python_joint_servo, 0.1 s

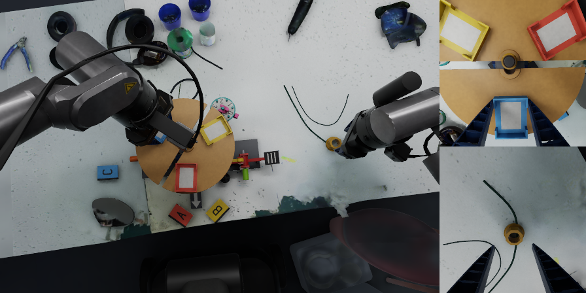R joints -29 -66 33 -81 -69 73 49, 358 -396 64, 3 3 -100, -82 57 -1, 57. L joints -93 39 -93 -72 -68 -65 -11, 409 58 163, -13 -17 -98, -81 59 0, 50. Camera 241 -57 859, 17 -2 -99, -11 -99 0
right.servo_j([-0.509, -1.156, 0.578, -1.419, -1.209, 1.268, 0.864])
right.gripper.move(0.057)
left.servo_j([-1.630, 0.677, -1.618, -1.250, -1.186, -1.143, -0.186])
left.gripper.move(0.050)

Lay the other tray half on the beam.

right.gripper.move(0.056)
left.servo_j([-1.629, 0.672, -1.618, -1.259, -1.187, -1.138, -0.193])
left.gripper.move(0.038)
